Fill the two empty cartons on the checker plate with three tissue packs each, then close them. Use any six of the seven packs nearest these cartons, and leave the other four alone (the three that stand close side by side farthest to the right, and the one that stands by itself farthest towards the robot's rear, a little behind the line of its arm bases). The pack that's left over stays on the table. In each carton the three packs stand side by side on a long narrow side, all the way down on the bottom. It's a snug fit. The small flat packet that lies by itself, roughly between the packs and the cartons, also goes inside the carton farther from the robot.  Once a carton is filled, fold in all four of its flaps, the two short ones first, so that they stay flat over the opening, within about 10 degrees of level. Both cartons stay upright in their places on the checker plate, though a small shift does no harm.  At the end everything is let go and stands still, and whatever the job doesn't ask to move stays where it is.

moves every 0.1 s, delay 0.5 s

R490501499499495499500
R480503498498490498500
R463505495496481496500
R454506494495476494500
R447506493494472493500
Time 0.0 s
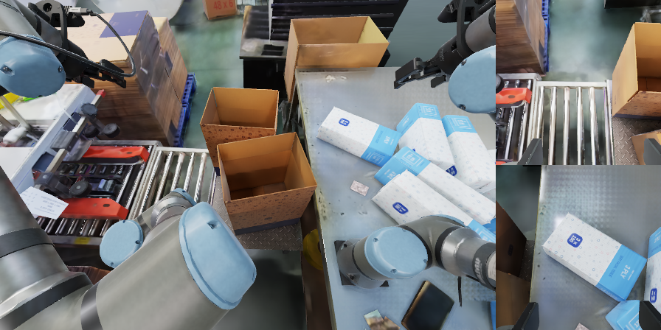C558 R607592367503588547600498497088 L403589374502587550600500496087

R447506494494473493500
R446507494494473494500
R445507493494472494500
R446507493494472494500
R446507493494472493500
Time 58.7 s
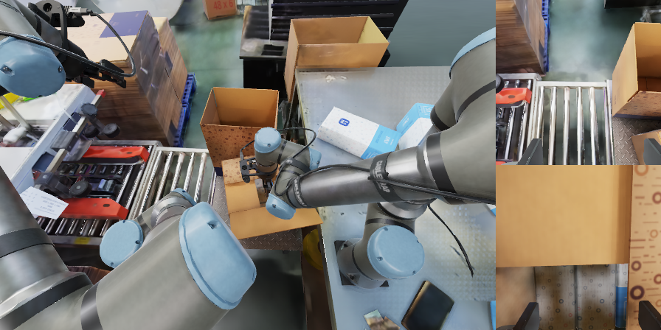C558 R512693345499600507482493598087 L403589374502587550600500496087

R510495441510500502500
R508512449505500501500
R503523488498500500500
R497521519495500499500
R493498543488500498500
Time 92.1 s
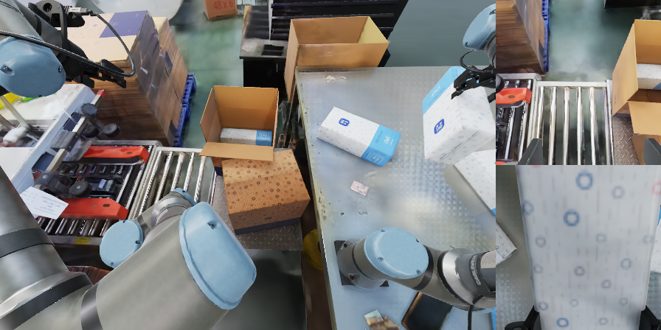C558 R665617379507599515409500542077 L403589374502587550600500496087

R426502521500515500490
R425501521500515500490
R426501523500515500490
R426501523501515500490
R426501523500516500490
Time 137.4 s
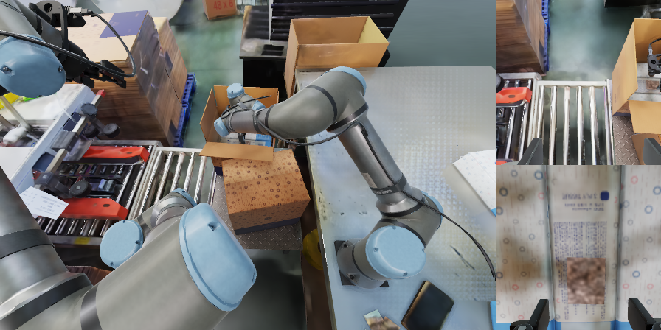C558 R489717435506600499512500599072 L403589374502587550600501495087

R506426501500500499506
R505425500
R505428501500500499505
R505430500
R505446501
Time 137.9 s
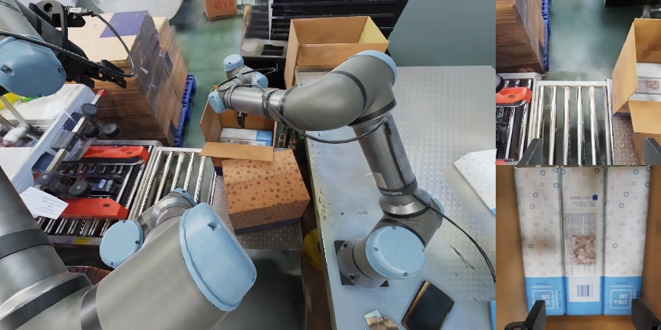C558 R491684435507600499512500599080 L403589374502587550600501495087

R504459500
R503480500
R501489500
R501498500
R501498500
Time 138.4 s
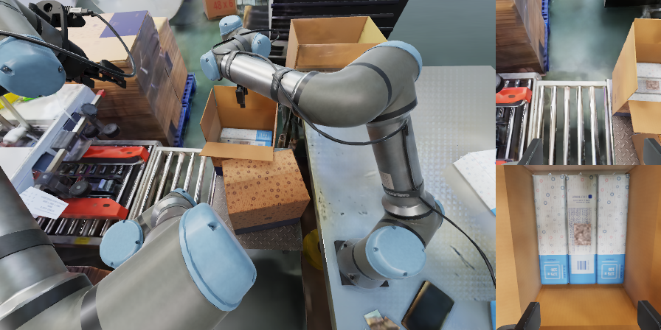C558 R493656435508600499512500599086 L403589374502587550600501495087

R501498500
R501498500
R501498500
hold
hold
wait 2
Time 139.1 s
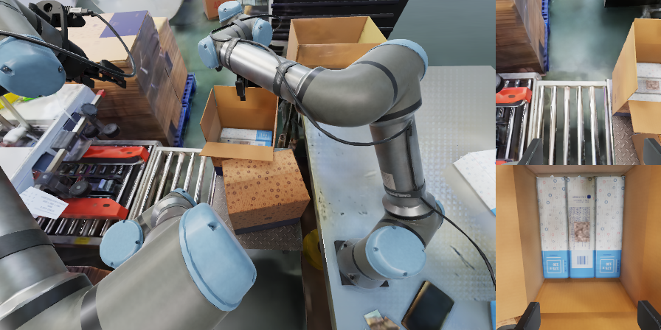C558 R493649435508600499512500599086 L403589374502587550600501495087

R485503502500500502500
R470506504501500505500
R444511507501500510500
R430515508501500513500
R420517509501500515500
R420517509502500515500
R421519509502500514500
R422520509502500514500
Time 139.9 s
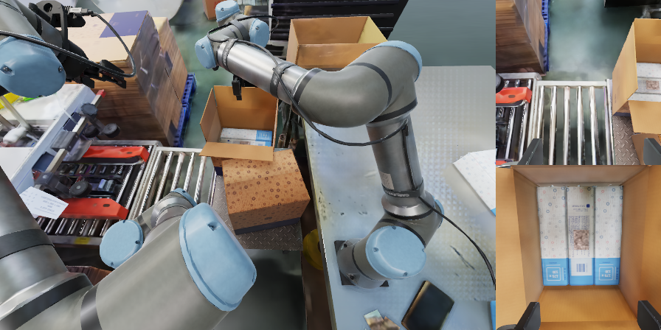C558 R484650436503600500512500599086 L403589374502587550600501495087

R441535506501500509500
R460548504500500506500
R503547499499500499500
R533536495499500497500
R558529492499500491500
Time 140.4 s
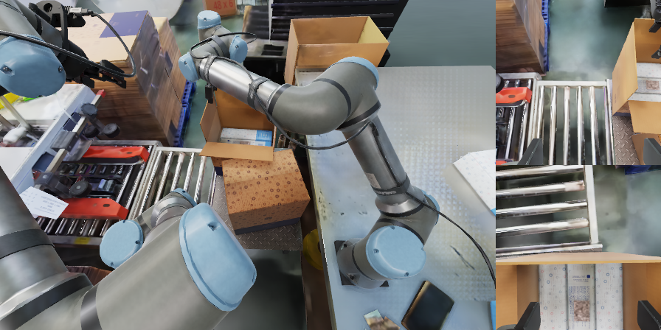C558 R449657440480598503512499599086 L403589374502587550600501495087

R559526493499500489500
R553535494498500486500
R547545494498500486500
R532548496499500488500
R523548496499500491500
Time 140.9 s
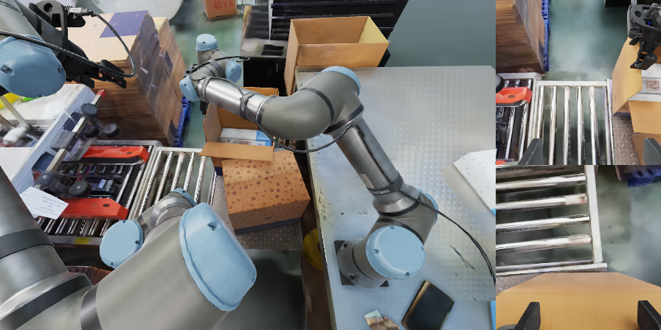C558 R451674440480598502512500599086 L403589374502587550600501495087

R511537498499500496500
R506529498
R502517499
R501509499
R500504499
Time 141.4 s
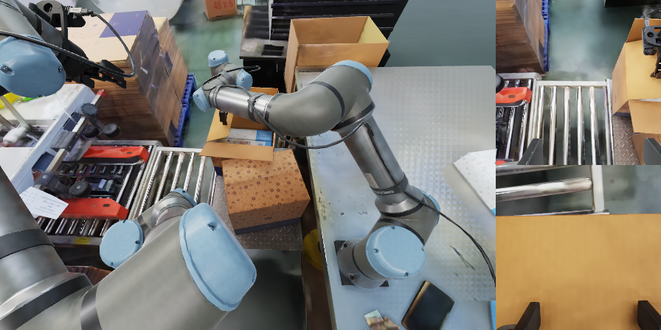C558 R469691438499600501512499599086 L403589374502587550600501495087

R501503499
R501503499
R500503499
R500502500
hold
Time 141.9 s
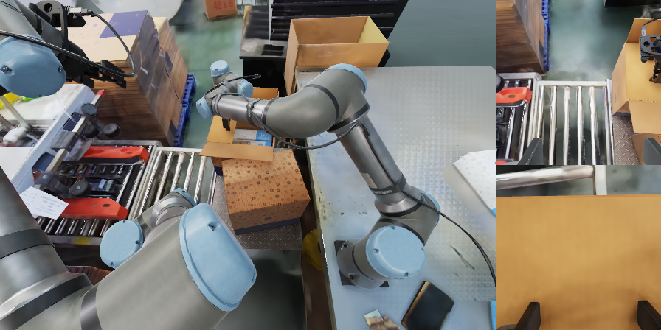C558 R471698438500600500512500599086 L403589374502587550600501495087

hold
hold
R510492499
R521484498
R540469495
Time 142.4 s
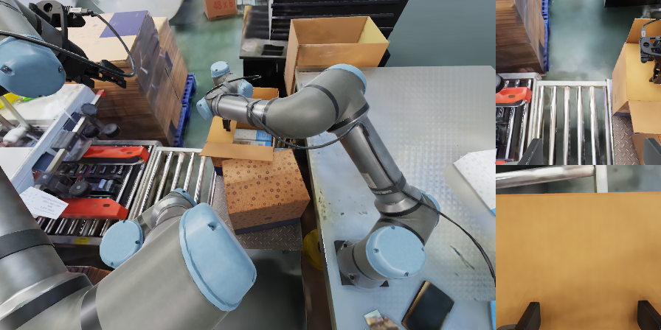C558 R471699437500600500512500599086 L403589374502587550600501495087

R549460494
R558454493
R558454493
R560454493
R559454493
R559454493
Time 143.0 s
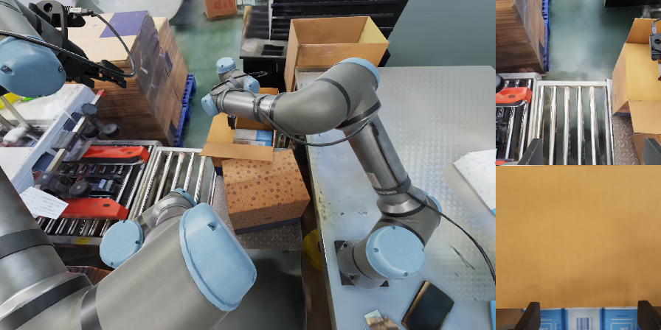C558 R480692436500600500512500599086 L403589374502587550600501495087

R559455492
R564465492
R568475491
R562501492
R551519494
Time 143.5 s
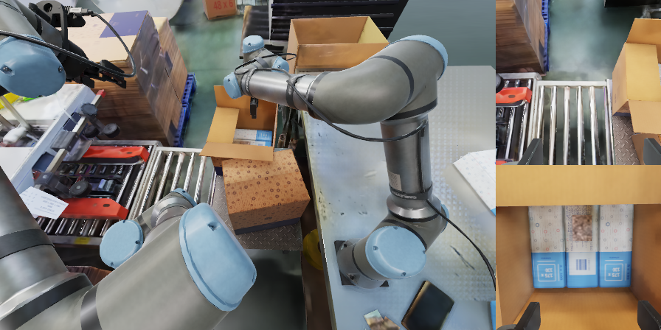C558 R509670433500600500512500599086 L403589374502587550600501495087

R519535498
R494537501
R462528504
R450518505
R442516506
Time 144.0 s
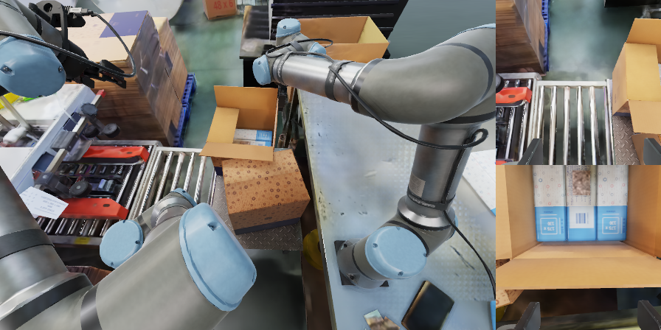C558 R536664429500600500512500599086 L403589374502587550600501495087

R446524506
R454537505
R460543505
R474543502
R482537501
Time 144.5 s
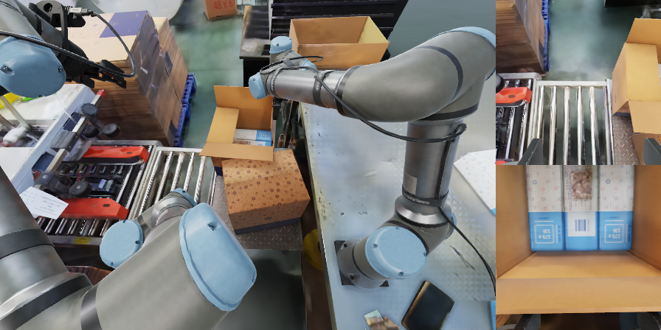C558 R523675431500600500512500599086 L403589374502587550600501495087

R492528501
R495524500
R498513499
R499506499
hold
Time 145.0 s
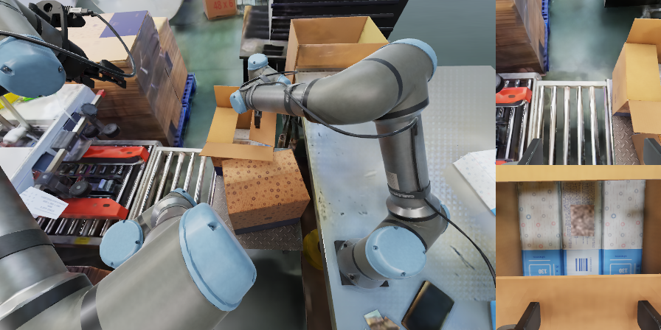C558 R507693433500600500512500599086 L403589374502587550600501495087

hold
hold
hold
R495488504
R491476508
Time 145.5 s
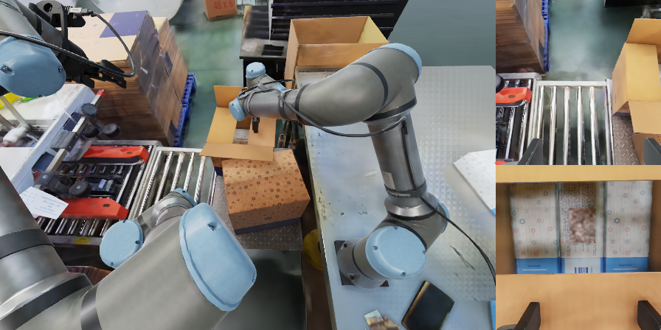C558 R506699433500600500512500599086 L403589374502587550600501495087

R483456516
R478444520
R474435524499500500500
R474435524
R477439528
R478442533
R489466547
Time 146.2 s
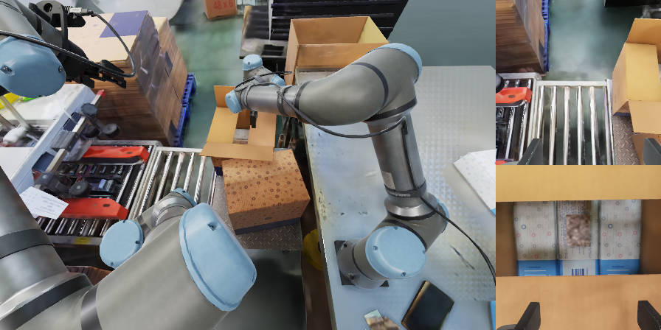C558 R501686438500600500512500599086 L403589374502587550600501495087

R499489559
R505525544
R503543522
R499540482
R496522461
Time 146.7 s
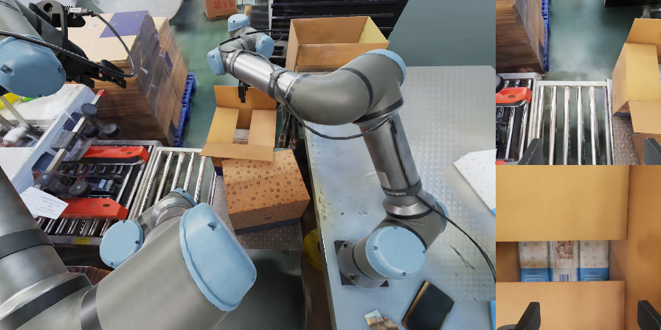C558 R491661450500600499512501599086 L403589374502587550600501495087

R494513442501500500500
R493512444
R494524448
R495532453
R496540464
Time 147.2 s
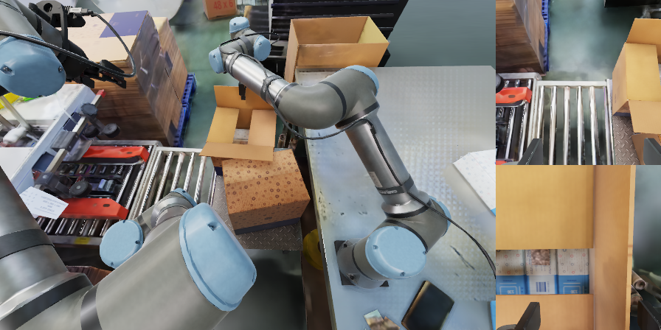C558 R491673457500600498512502599086 L403589374502587550600501495087

R497542472
R498535484
R499529489
R500515496
R500507498
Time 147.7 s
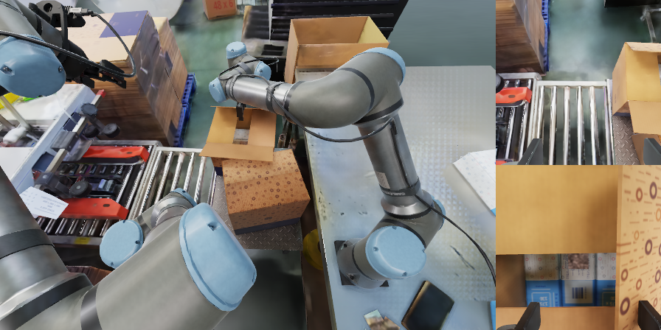C558 R488685434500600499512501599086 L403589374502587550600501495087

hold
hold
hold
hold
R498494488505500499500
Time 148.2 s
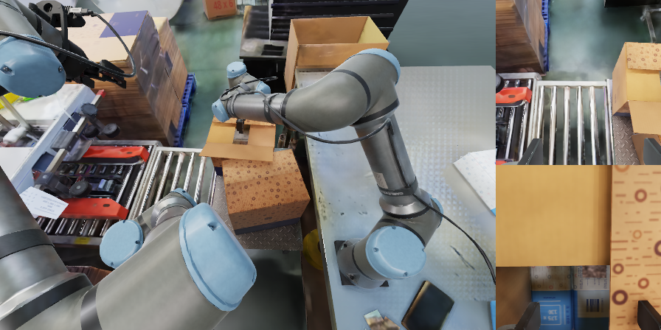C558 R488695430500600500512500599086 L403589374502587550600501495087

R497488476509500499500
R495475457516500498500
R494468448519500498500
R492463439522500498500
R492463438523500498500
R492468435520500498500
R492473433517500498500
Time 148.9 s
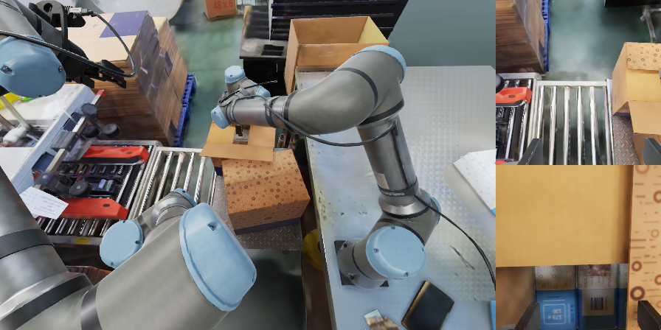C558 R487693422501600509512491599086 L403589374502587550600501495087

R492493441510500499500
R493509450505500500500
R498521488499500501500
R502519519496500501500
R505497543488500501500
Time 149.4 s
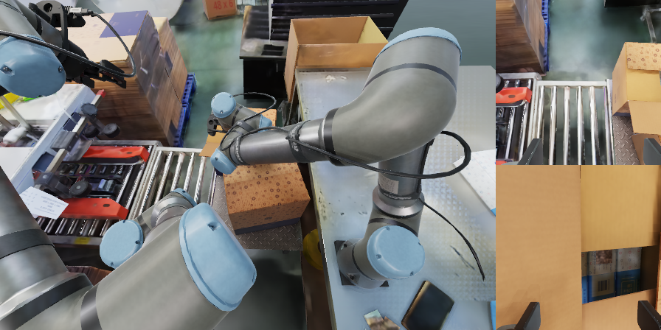C558 R483678393505592540511460591086 L403589374502587550600501495087

R504474544482500502500
R505463548478500503500
R506470552477500504500
R507484556479500503500
R507491559481500502500
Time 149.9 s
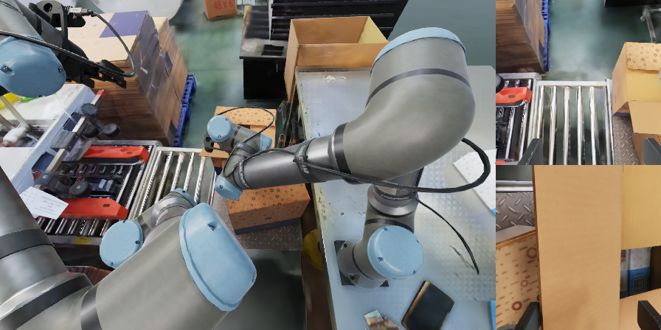C558 R483684389505592538511461592086 L403589374502587550600501495087

R507504559489500501500
R508511559494500501500
R507526553
R507533550
R505542538
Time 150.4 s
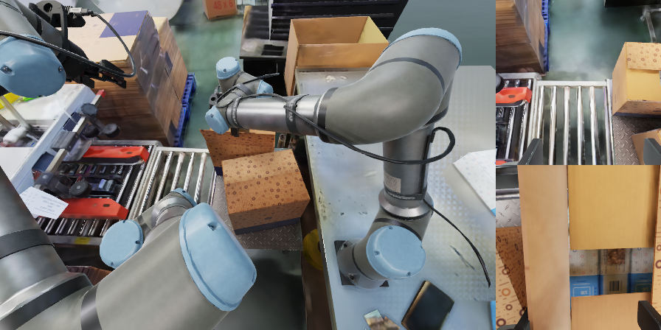C558 R485673412501600505512495599086 L403589374502587550600501495087

R504544531
R502538518
R502529512
R501513505
R501505503
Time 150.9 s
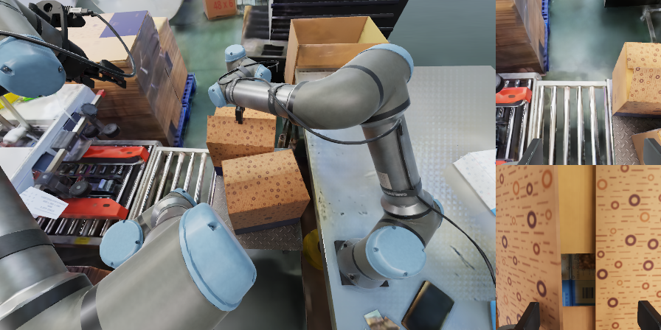C558 R488684436500600500512500599086 L403589374502587550600501495087

R500498502
R500498502
R500498502
hold
hold
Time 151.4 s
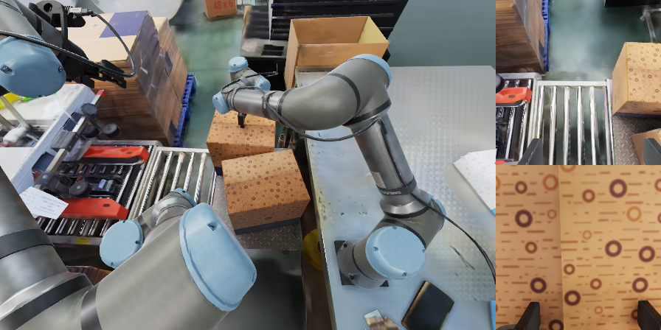C558 R489696440500600500512500599086 L403589374502587550600501495087

R500484500
R500469500
R503444497
R505431494
R511423488
R515425484
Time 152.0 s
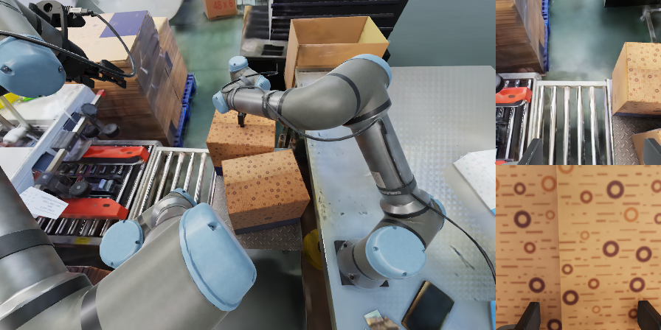C558 R489695440500600500512500599086 L403589374502587550600501495087

R518426480
R520428479
R520430479
R519431479
R515444484
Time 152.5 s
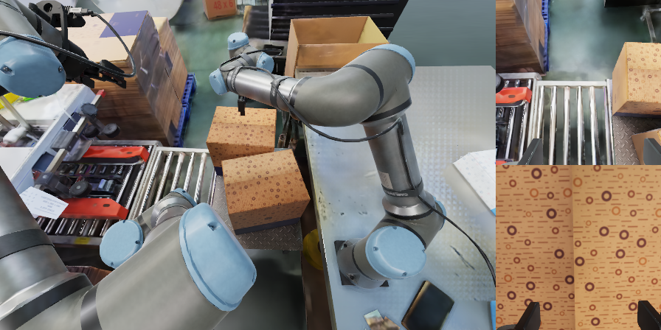C558 R492670438500600500512500599086 L403589374502587550600501495087

R511457488
R506479494
R502489497
R500498500
hold
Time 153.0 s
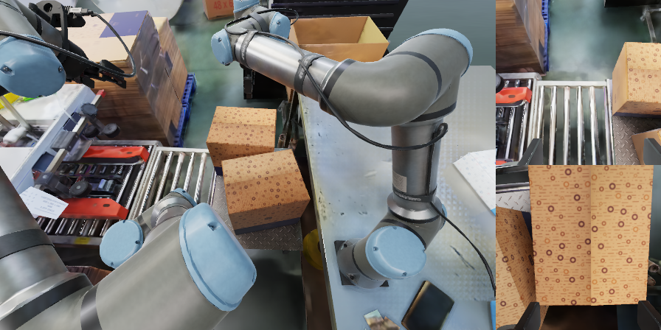C558 R501636427500600500512500599086 L403589374502587550600501495087

hold
hold
hold
hold
hold
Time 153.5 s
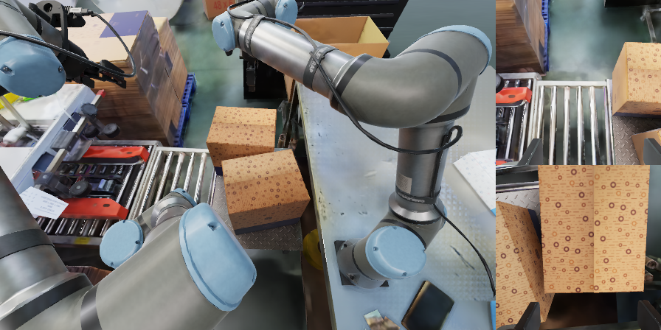C558 R502631426500600500512500599086 L403589374502587550600501495087

hold
hold
hold
hold
hold
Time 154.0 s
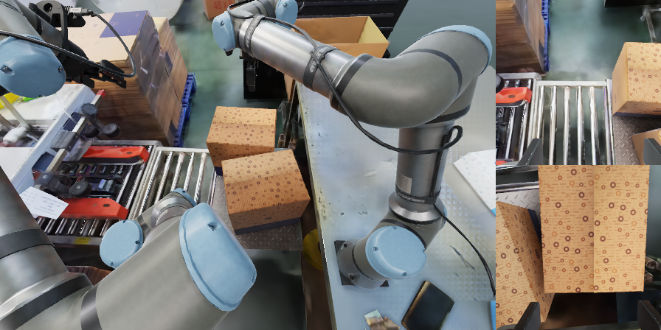C558 R502631426500600500512500599086 L403589374502587550600501495087

hold
hold
hold
hold
hold
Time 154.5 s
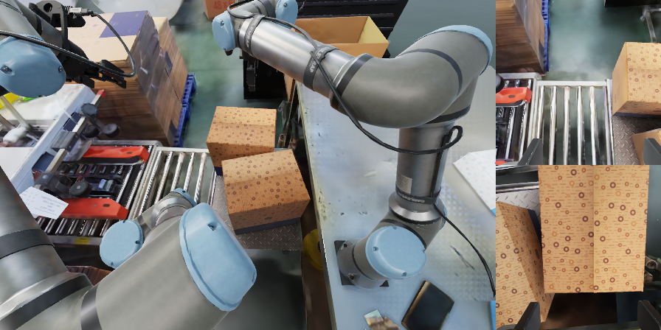C558 R502631426500600500512500599086 L403589374502587550600501495087

done
